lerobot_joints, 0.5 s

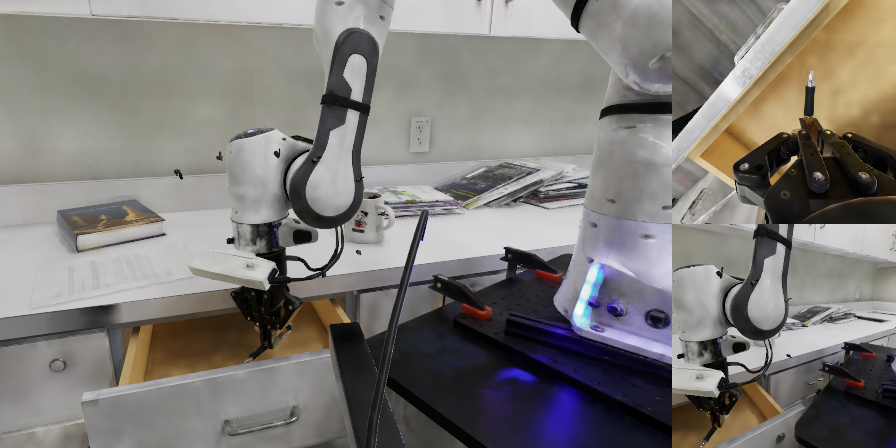R joints 18 44 13 -126 -38 164 129, 406 296 -65, -2 -1 -100, 91 41 -2, 11. Camera -166 613 334, 74 -60 -29, -63 -78 0
{"j1.pos": 17.6, "j2.pos": 43.9, "j3.pos": 13.0, "j4.pos": -126.0, "j5.pos": -37.8, "j6.pos": 163.9, "j7.pos": 129.0, "grip.pos": 13}

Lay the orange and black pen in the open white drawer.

{"j1.pos": 23.2, "j2.pos": 53.8, "j3.pos": 7.4, "j4.pos": -118.8, "j5.pos": -39.5, "j6.pos": 169.1, "j7.pos": 131.8, "grip.pos": 0}
